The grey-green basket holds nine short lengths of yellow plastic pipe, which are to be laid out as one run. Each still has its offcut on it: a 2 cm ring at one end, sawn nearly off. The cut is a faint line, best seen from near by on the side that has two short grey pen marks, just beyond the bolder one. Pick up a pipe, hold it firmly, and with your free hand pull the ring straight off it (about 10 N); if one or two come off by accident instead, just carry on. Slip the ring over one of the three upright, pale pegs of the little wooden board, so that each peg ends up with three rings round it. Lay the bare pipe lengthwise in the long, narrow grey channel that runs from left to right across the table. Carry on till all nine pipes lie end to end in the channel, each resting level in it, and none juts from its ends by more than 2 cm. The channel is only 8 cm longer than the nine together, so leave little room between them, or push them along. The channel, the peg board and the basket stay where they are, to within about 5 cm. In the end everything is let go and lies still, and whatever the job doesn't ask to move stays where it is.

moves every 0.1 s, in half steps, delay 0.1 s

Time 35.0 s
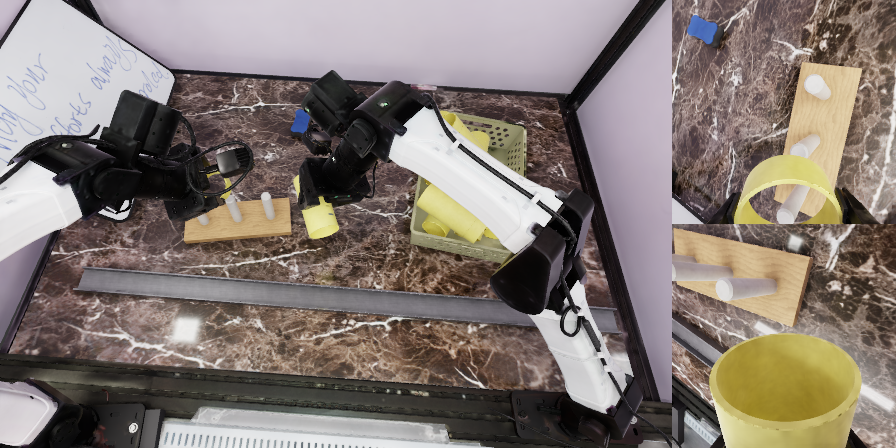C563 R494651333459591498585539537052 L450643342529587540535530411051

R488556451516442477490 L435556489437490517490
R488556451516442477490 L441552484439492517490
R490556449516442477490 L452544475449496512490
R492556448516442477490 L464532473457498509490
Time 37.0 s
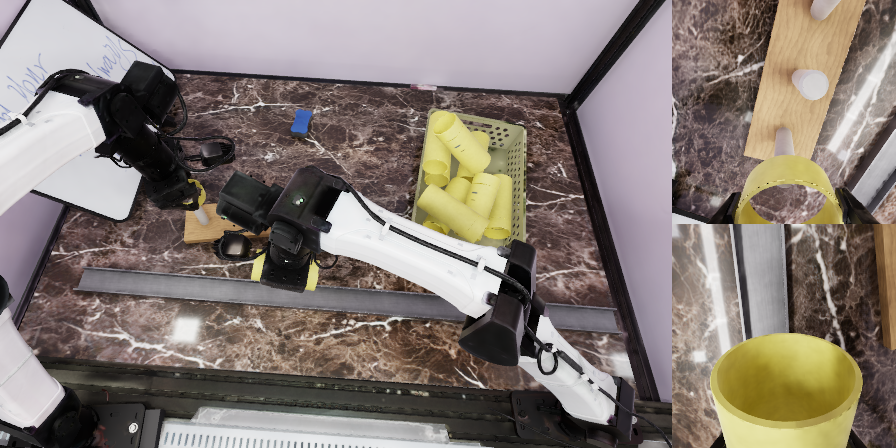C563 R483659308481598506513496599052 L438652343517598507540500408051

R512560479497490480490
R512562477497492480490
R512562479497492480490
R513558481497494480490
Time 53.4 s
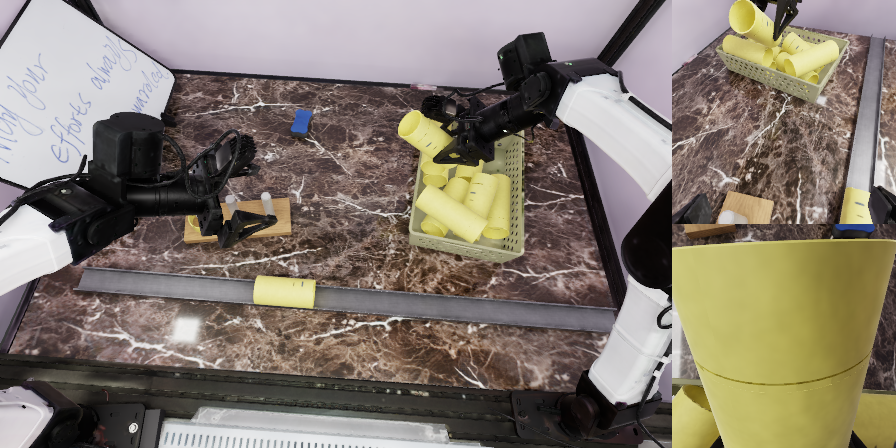C563 R547647363438577513511493599052 L476628329584545530534500406090

R425450459513468509490
R417458458513466509490
R425460465513470509490
R423468466511468509490 L504502500500498502500
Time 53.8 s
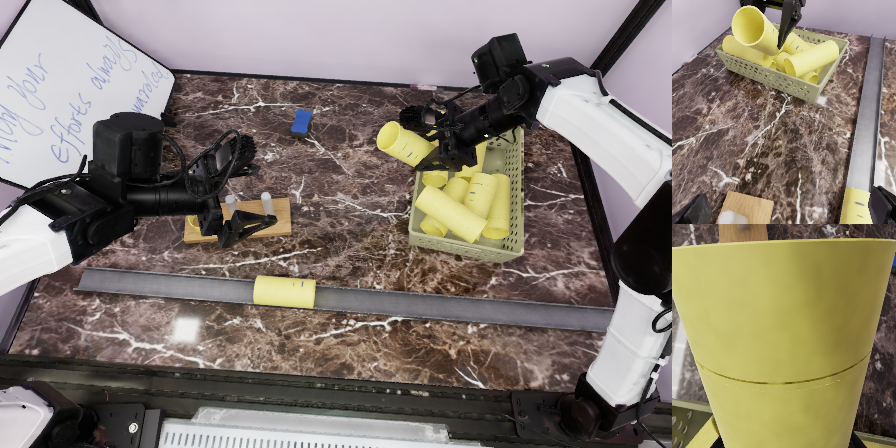C563 R538646358436577507499490600052 L476628329584545530534500406090

R425480467511468509490 L508506501500494502500
R417492466509466507490 L512508501498492502500
R432494469507472508490 L508506503498492500500
R430500471507472510490 L513514507498486500500
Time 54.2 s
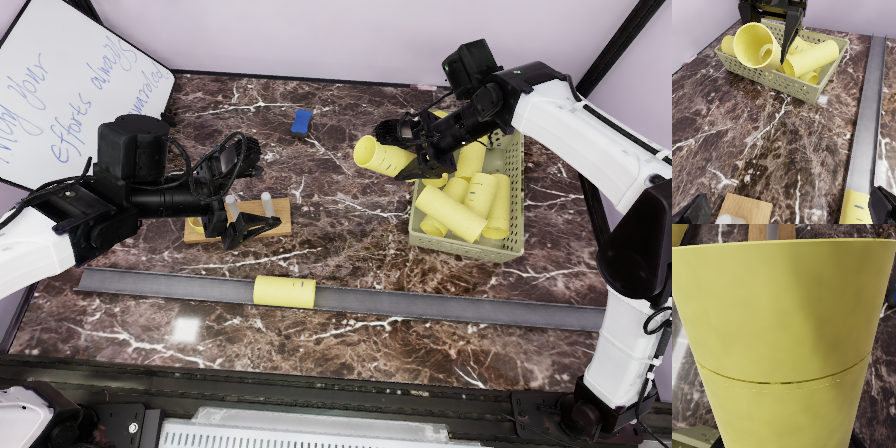C563 R527648353436577500486488598052 L478628328583546531534501406090

R432504473509472509490 L519522509496480502500
R426510473509470509490 L527530508496474502500
R432508477509472509490 L521526511496476502500
R436506481509474511490 L513524517496474502500
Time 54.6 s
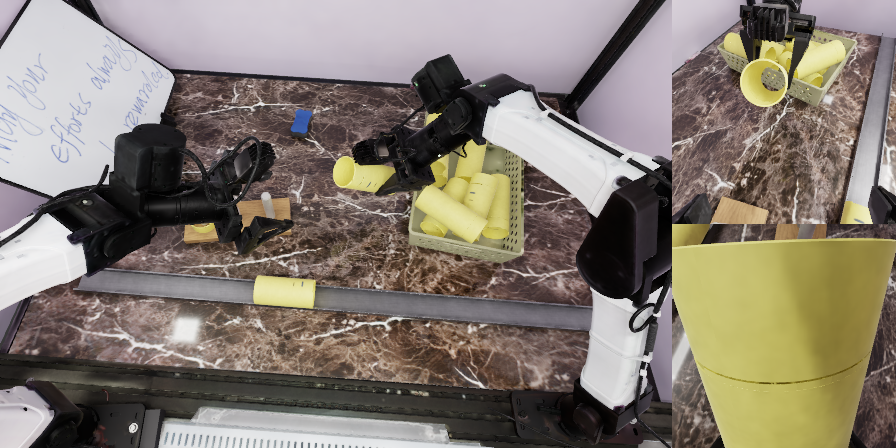C563 R519654348437577492474489596052 L482631327581547536540501408090

R445496488509478513490 L510518521498474500500
R449490494511480513490 L509518519498474500500
R451490494509482513490 L511518515498478500500
R455488491509484511490 L507516514498480500500
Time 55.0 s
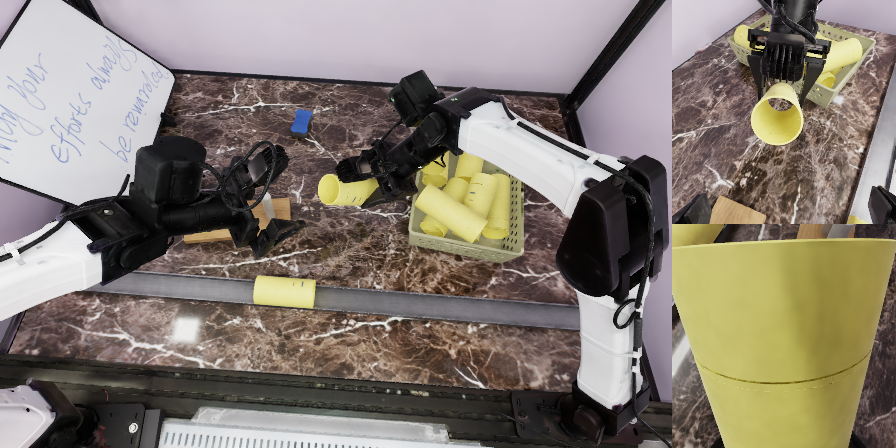C563 R513659345438577488467488594052 L485633328577548543548501412090

R462482495507486512490 L503514514498484500500
R466478497507488512490 L499510512500486500500
R468478498507488512490 L499510512500486500500
R470480498507488512490 L501510510500488500500
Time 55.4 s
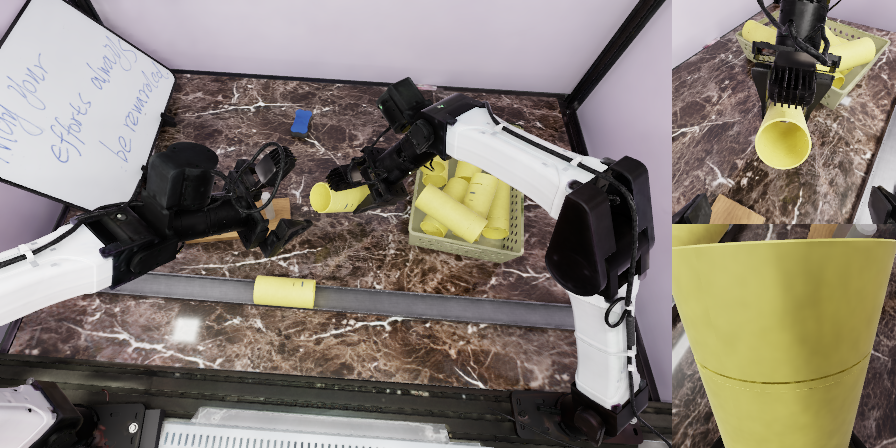C563 R510661344438577487464487592052 L486634329574549547553501415090

R468480496507488512490 L501512510498488500500
R468480496507488512490 L501512510498488500500
R472476496505490512490 L499508508498490500500
R476472500505492512490 L498504506500492498500
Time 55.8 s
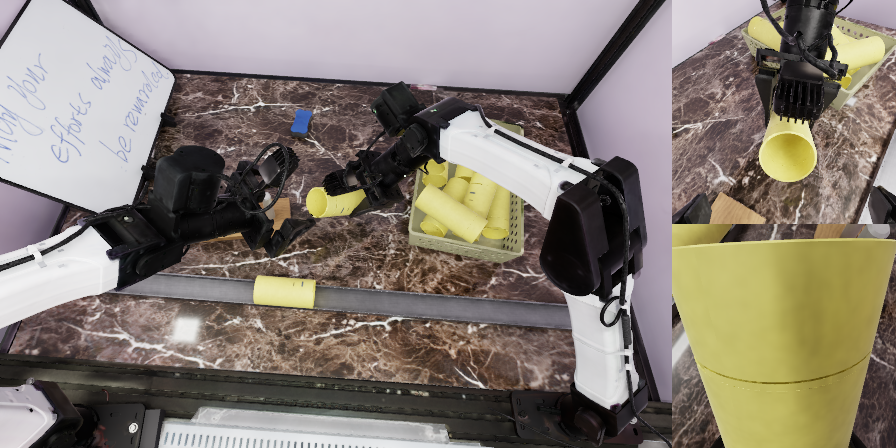C563 R508663343438577485461486591052 L487636330572550549556501417090

R478470502505492512490 L496500506
R480468503505494512490 L496500506
R480468503505494512490 L496502504
R482470501505494512490 L496504502
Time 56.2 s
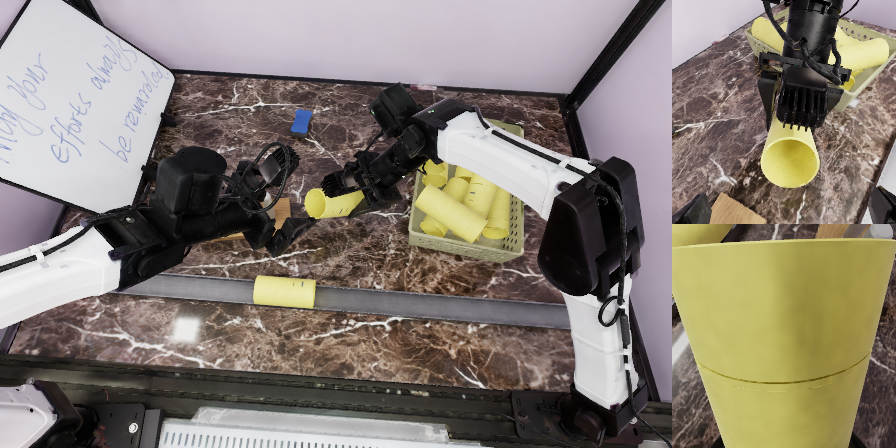C563 R508662343438577485461486591052 L487636330571549550557501418090

R484472501505494510490 L496504502
R488482499502496506490
R494488498
R498496498
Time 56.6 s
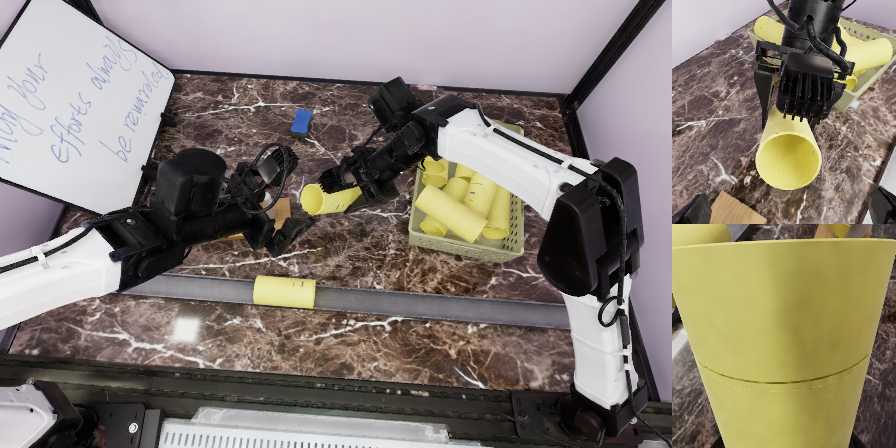C563 R505659344435574486459482590052 L486636330571549551558501418090

R502502498
R504504498
R504504498
R504504498
R504504498
R504502498
R504504498
R504502500
hold
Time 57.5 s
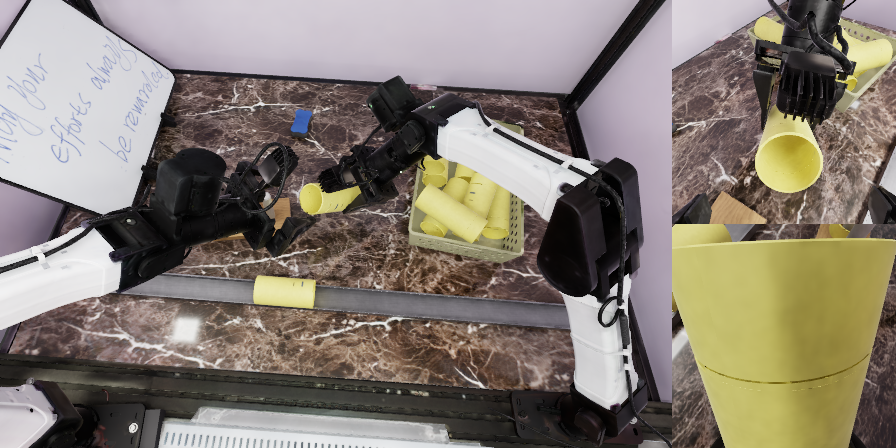C563 R505659343435574485459482590052 L486636330571549551558501419090

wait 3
L504504502
L508506503
L515514511
L523520516500498500500
L528520520
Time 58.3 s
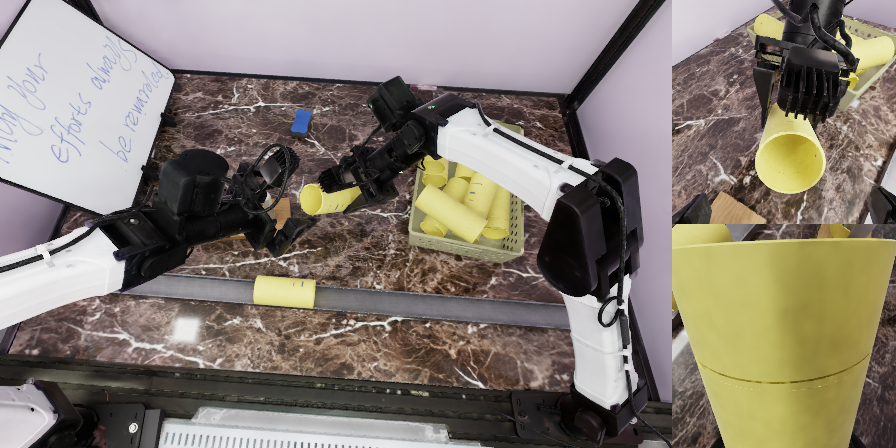C563 R505659343435574485459482590052 L487639331570550550558500419090

L532510522
L534496520506498496500
L531482518508498493500
L531474518507498491500
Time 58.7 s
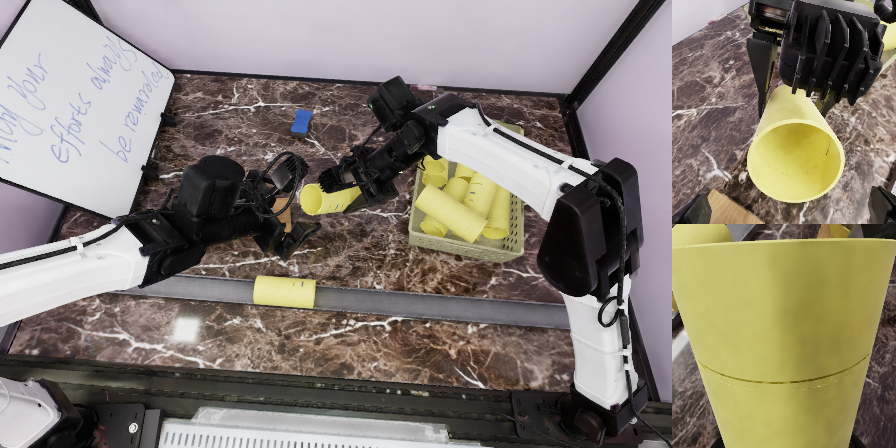C563 R505659343435574485459482590052 L489646333568553550559500419090

L529472518507500491500
L530476520508500493500
L529478516506500494500
L529480514506500494500
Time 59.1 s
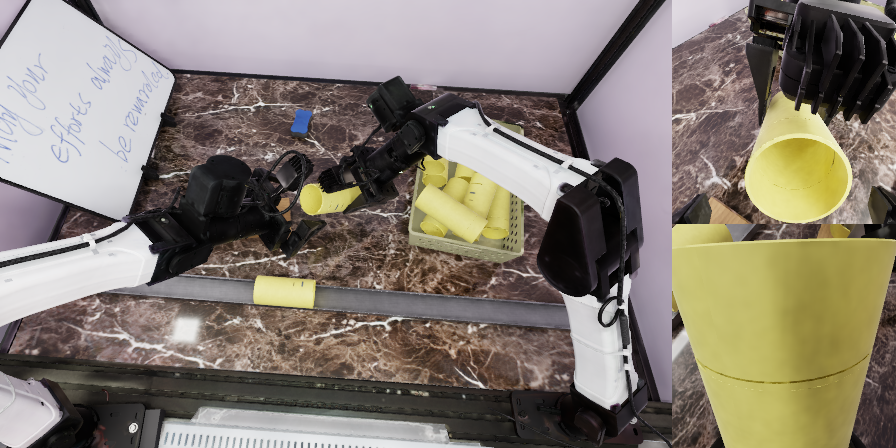C563 R505659343435574485459482590052 L491647334568552551559500419090

L529478512506500494500
L525476512506500494500
L523472510506500494500
L519470509506500494500
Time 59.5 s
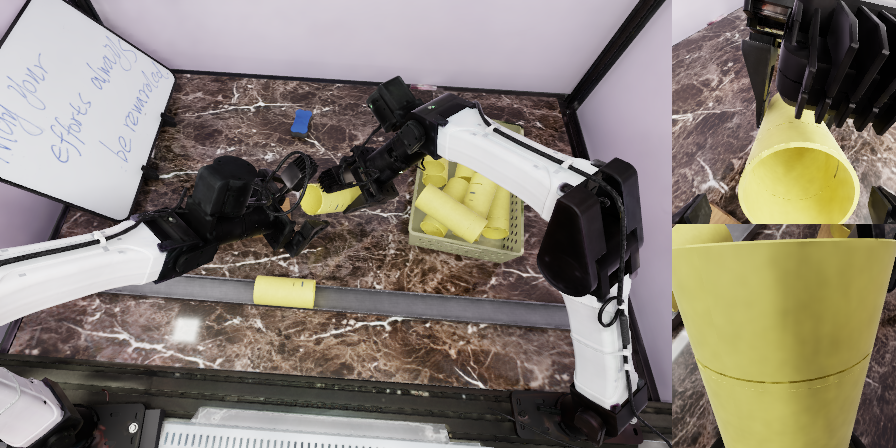C563 R505659343435574485459482590052 L492648335568553551559500419090

L519470509506500494500
L519470509506500494500
L519470509506500494500
L517474507506500494500
L510484503
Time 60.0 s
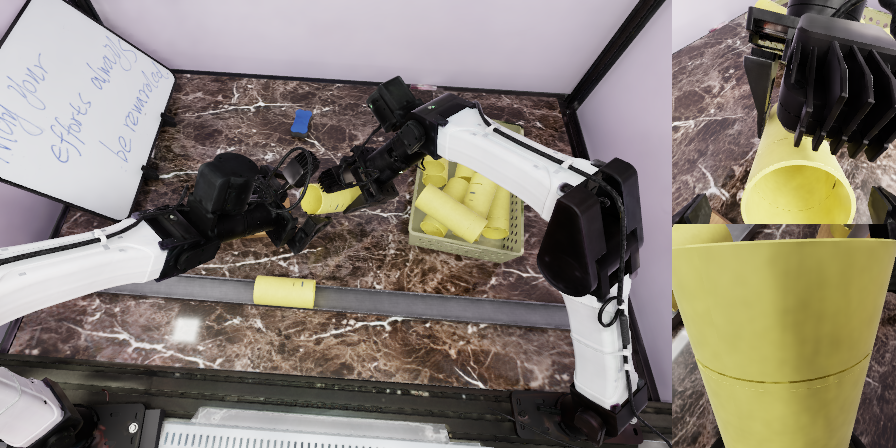C563 R506659343435575485459482590052 L494644336570550552559501419090

L504498502
hold
hold
hold
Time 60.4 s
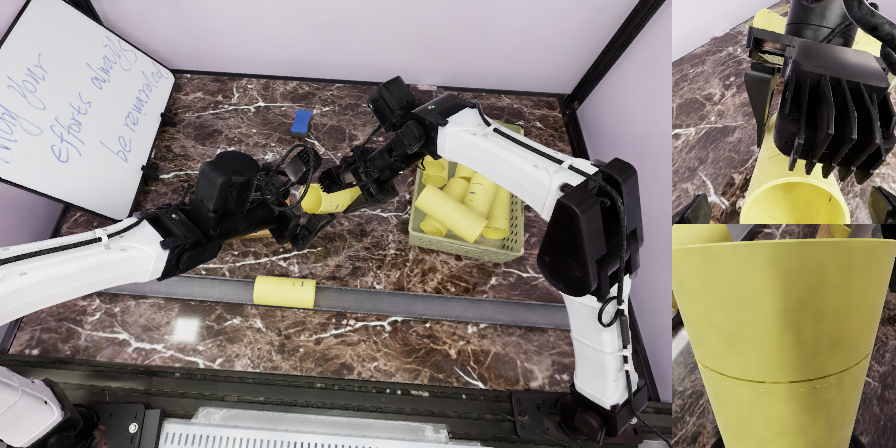C563 R506659343435575485459482590052 L494644336570549552559501420090

hold
hold
L500498500500500500460
L500498500500500500460
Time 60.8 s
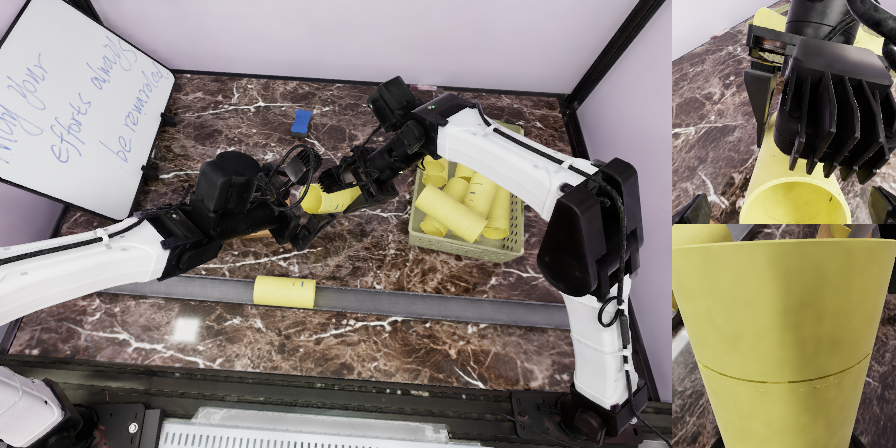C563 R506659343435575485459482590052 L494644336570549552559501420076

L500498500500500500460
L496498502500500500460
L496498502500498500460
L496498502500498502460
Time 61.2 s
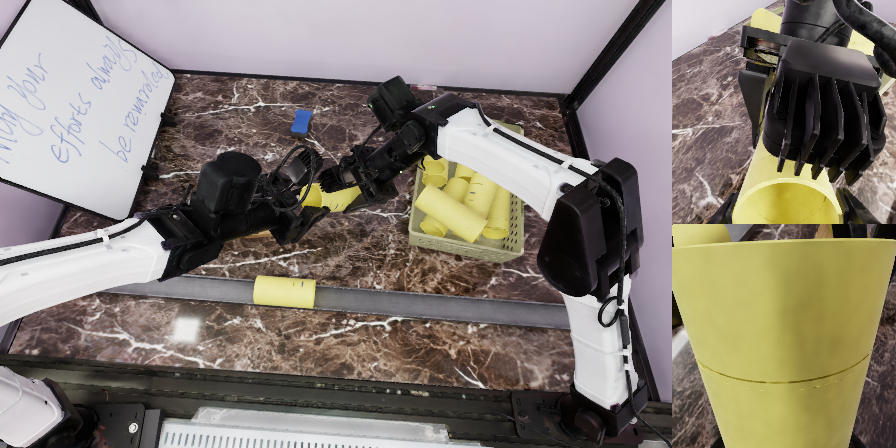C563 R505659344435575485460482590052 L495644336570549551559500419052

L496500502
R502502498 L492496499
R504504500 L490492497
R506508504 L481482489
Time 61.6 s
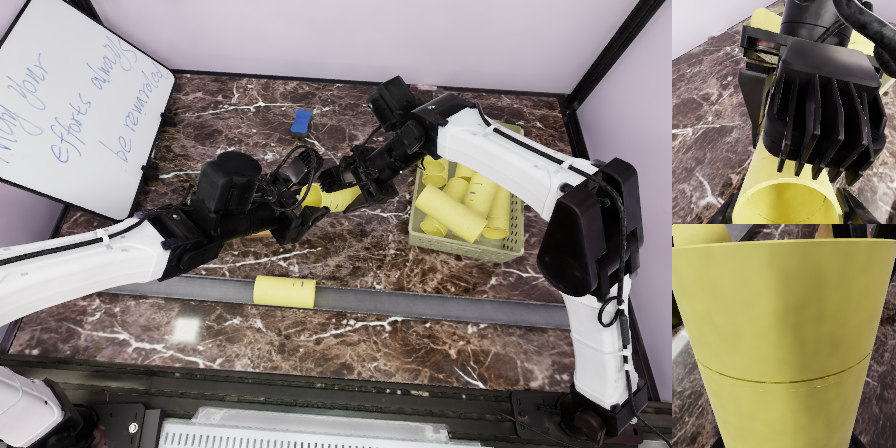C563 R505659344435575485460482590052 L495644336570549551559500419052

R510512505 L471474482
R512516505 L460462473
R519522511 L451452465
R529532516 L445450460
R544542527503504490490 L441448460
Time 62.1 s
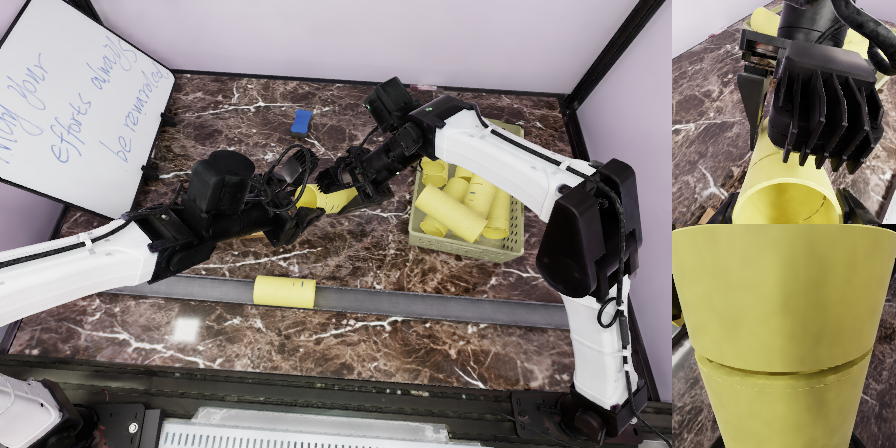C563 R501656341430569481457480588052 L492640332570551551559500419052

R560552528502512478490 L436456469500502504490
R557544516500516476490 L434470477497504510490
R531522482500518474490 L435522489484508527490
R517504455502520472490 L437554495475514540490
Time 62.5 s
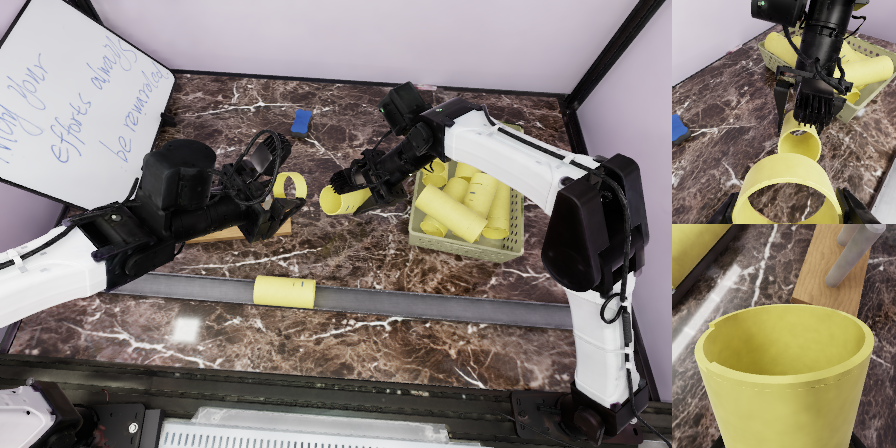C563 R512666344439577484461488591052 L483631331569549554561502421052

R510478439506526468490 L438560505469518546490
R503456438509530465490 L438566509467520549490
R506454441511536463490 L436580505462522553490
R514468441509540459490 L432588497460524555490
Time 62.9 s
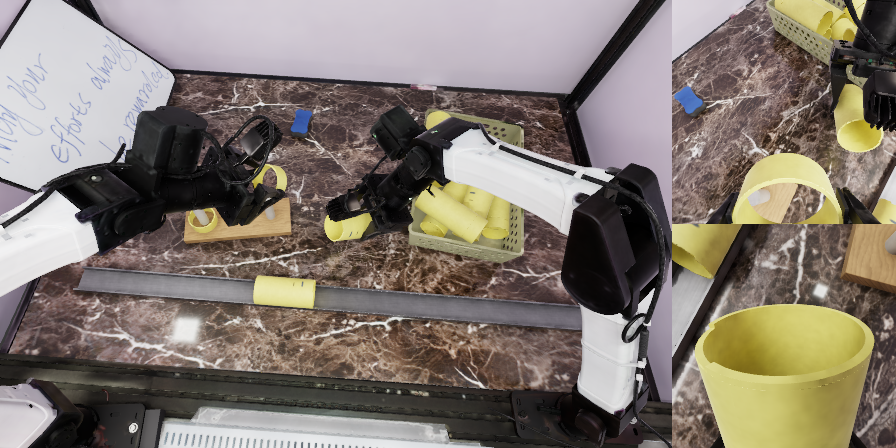C563 R514665331452587489468495595052 L475634338559566546558506419052

R525484434503544456490 L429586495458524555490
R529490432503546454490 L427580493458524555490
R531488432503546454490 L423578492458524553490
R531484430503546454490 L419576492458522555490
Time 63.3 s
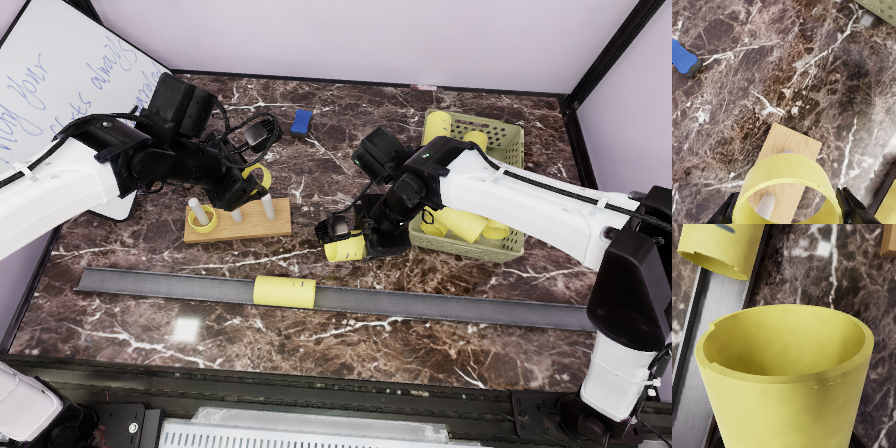C563 R517665319472596494483501598052 L467642344544584532551506414052

R529486432503544456490 L419572488460520553490
R526488438503540458490 L427562483463518547490
R521488456506534468490 L440550474469514536490
R508490469506528475490 L449538468472512528490
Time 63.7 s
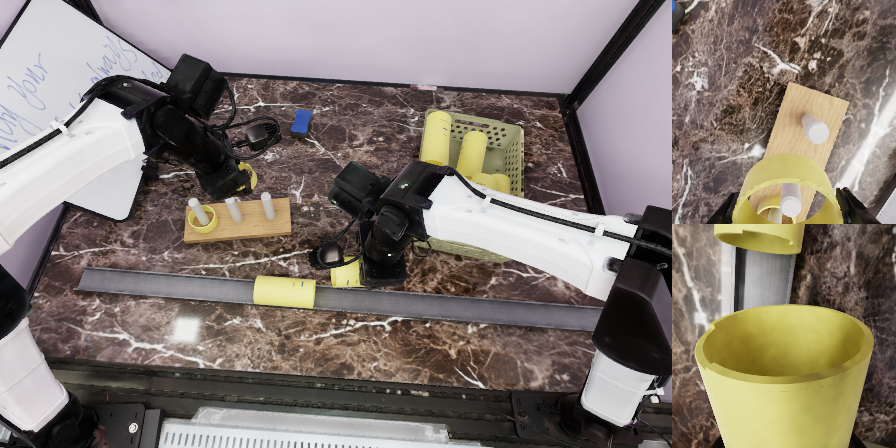C563 R520665307491600495498505600052 L460649348527594519544505411052

R495492484509522483490 L460528469478510522490
R485496489509518489490 L466522474479508518490
R481500491507514491490 L470522476481506515490
R484504495505512492490 L474522476483506511490
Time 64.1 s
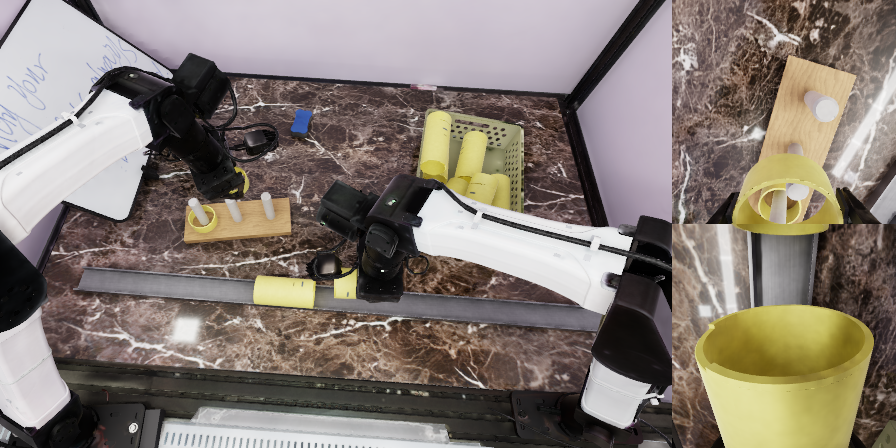C563 R520665303497600497506503600052 L457650348521597515542505409052

R482506501506510494490 L478522474485504509490
R480504503506506496490 L480518473484504507490
R476504504506504498490 L482518475486504507490
R474506502506504500490 L482518475486504507490
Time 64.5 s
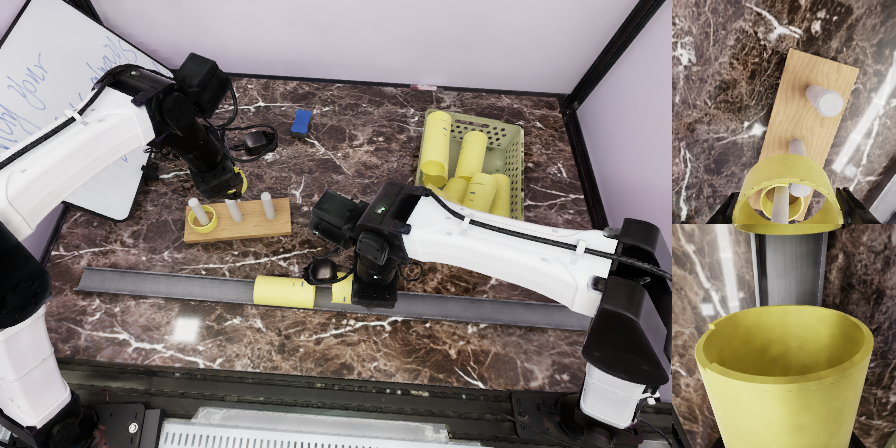C563 R519666301500600496509504600052 L456650348519597514541504409052

R476504504506504500490 L484516475486502505490
R478502506506502500490 L486516479488502505490
R481500509508502499490 L489514483490502503490
R481498509508502501490 L495512486492502503490
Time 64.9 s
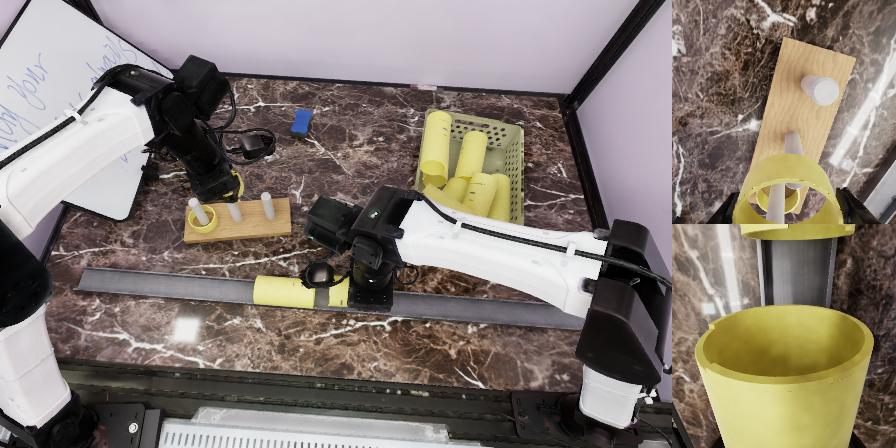C563 R519667300501600496509504599052 L454651346517598510540502408052

R483496509508502501490 L497508490
R483496509508502501490 L501506492
R485496509506502502490 L502504496
R490500507
